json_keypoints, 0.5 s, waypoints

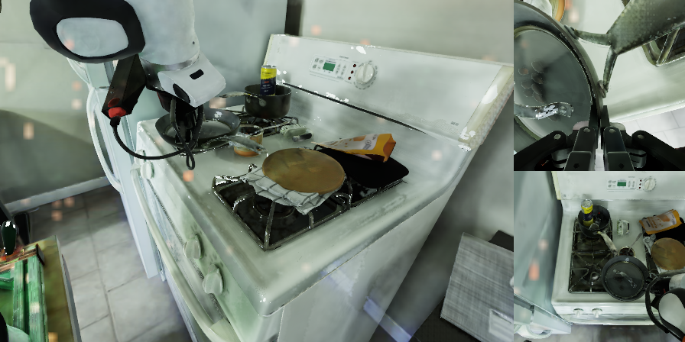R 430 109 102, 25 35 -90, -49 -76 -43, 6. Camera 231 -365 341, 53 66 -53, 79 -61 4
{"arm": {"points": [399.6, 66.8, 210.1, 436.3, 118.3, 107.3, 423.7, 98.7, 96.3]}}

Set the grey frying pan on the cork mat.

{"arm": {"points": [402.8, -39.0, 236.4, 432.3, 15.5, 133.1, 423.8, -0.4, 124.2]}}
